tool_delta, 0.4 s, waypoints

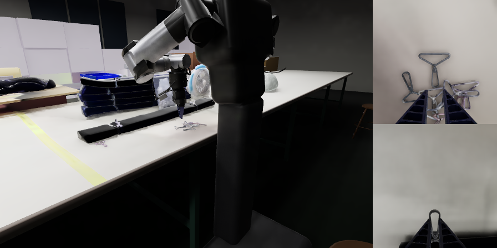R 229 314 1472, 0 100 -1, -68 0 -74, 11. L -33 309 1064, 0 100 1, -26 -1 97, 21. Camera 372, 0 31 95, 100 1 0

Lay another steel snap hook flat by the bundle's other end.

R499488540501500501489 L493499543501499500501
